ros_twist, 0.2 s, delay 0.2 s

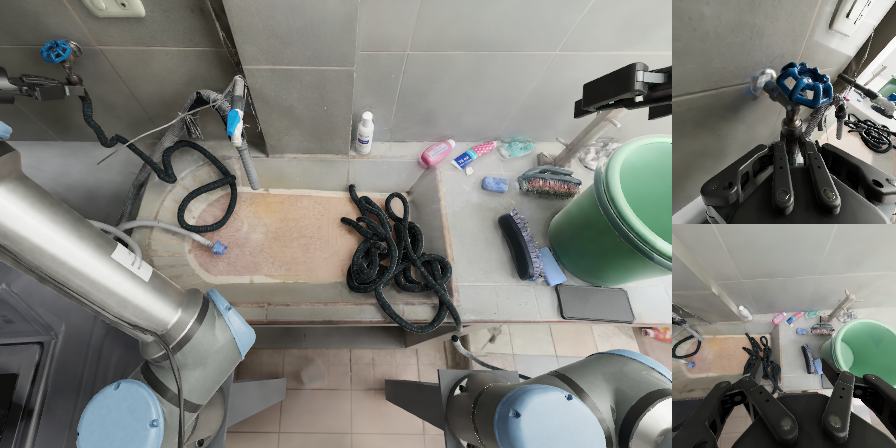R 376 -346 610, 46 0 -89, -1 -100 -1, 88. L 677 625 356, 51 -67 -54, -64 -72 28, 22. Camera 71 1 921, 42 0 -91, 1 -100 0

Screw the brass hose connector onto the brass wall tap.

right_twist: {linear: {x: 0.000, y: 0.000, z: 0.000}, angular: {x: 0.00, y: 0.00, z: 0.00}}
right_gripper: {position: 0.088}
left_twist: {linear: {x: -0.001, y: -0.003, z: 0.001}, angular: {x: 0.00, y: 0.00, z: 0.00}}
left_gripper: {position: 0.000}
